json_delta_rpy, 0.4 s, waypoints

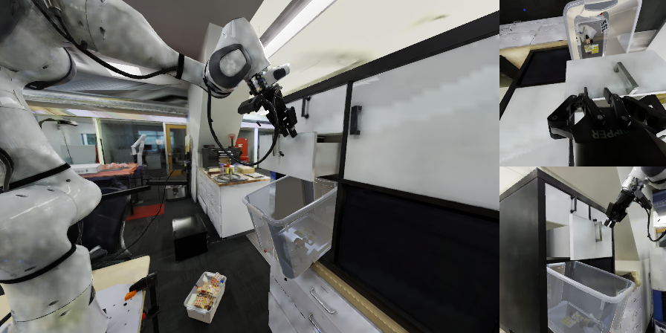R 621 -58 559, 62 -1 -78, 13 99 9, 43. Camera 228 -465 523, 49 86 -15, 87 -49 1

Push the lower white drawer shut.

{"arm": {"position": {"x": 36.0, "y": 2.6, "z": -30.0}, "rotation": {"roll": -0.3, "pitch": 3.8, "yaw": -1.1}, "grip": 0.51}}
